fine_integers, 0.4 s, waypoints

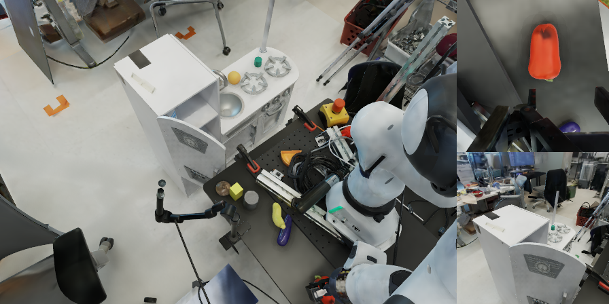R -112 223 447, 13 0 -99, 26 96 3, 66. Camera -15 457 1281, 37 -27 -89, -58 -82 0
-11172,22332,44708,4057,29837,242,6570

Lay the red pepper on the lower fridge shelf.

-13325,21020,45760,4674,29719,139,6593
